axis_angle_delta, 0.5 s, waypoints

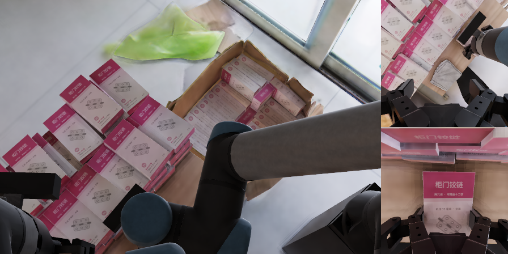R 278 114 525, 0 0 -100, 19 -98 0, 56. L 324 251 820, -3 1 -100, -67 -74 1, 85. Camera 157 132 1462, 27 -23 -94, -65 -76 0

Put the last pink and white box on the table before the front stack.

right position: 0.0 0.0 -0.2; rotation: -0.66 0.70 -0.28 0.3; gripper: 1.6
left position: 0.0 0.0 0.0
